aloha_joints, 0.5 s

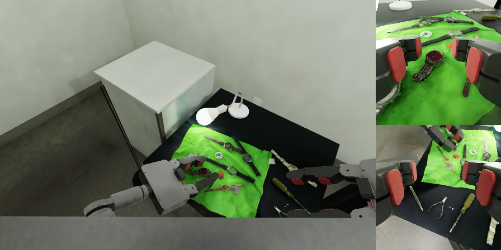R joints 63 42 54 111 -153 -50 33, 322 -323 193, 21 69 -69, 95 -32 -3, 106. L joints -75 -84 149 -106 12 30 -3, 492 -79 33, 49 -75 -45, -85 -53 -4, 76. Torso joints 474. Base. Camera 136 0 760, 64 1 -77, 1 -100 -1
[-1.303, -1.470, 2.600, -1.853, 0.214, 0.523, -0.044, 0.71, 1.104, 0.739, 0.935, 1.936, -2.662, -0.880, 0.578, 1.00, 0.474, 0.000, 0.000, 0.000]

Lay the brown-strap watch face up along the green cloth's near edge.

[-1.295, -1.459, 2.606, -1.958, 0.215, 0.608, -0.031, 1.00, 1.105, 0.739, 0.935, 1.936, -2.662, -0.880, 0.578, 1.00, 0.474, 0.000, 0.000, 0.001]
